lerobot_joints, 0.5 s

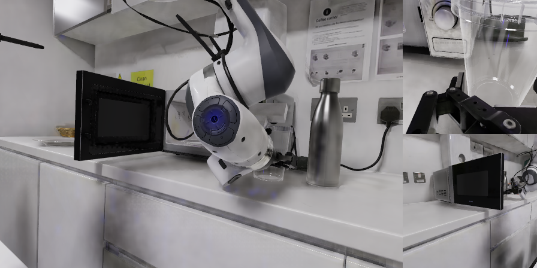R joints -25 10 -10 -138 125 127 28, 572 -245 40, 95 13 -28, 14 -99 1, 88. Camera -28 -469 131, 80 59 -4, 60 -80 5
{"j1.pos": -25.4, "j2.pos": 10.4, "j3.pos": -9.6, "j4.pos": -138.1, "j5.pos": 125.0, "j6.pos": 126.5, "j7.pos": 27.5, "grip.pos": 100}

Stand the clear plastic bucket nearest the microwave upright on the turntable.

{"j1.pos": -24.3, "j2.pos": 11.8, "j3.pos": -8.7, "j4.pos": -135.8, "j5.pos": 127.9, "j6.pos": 129.2, "j7.pos": 27.8, "grip.pos": 100}
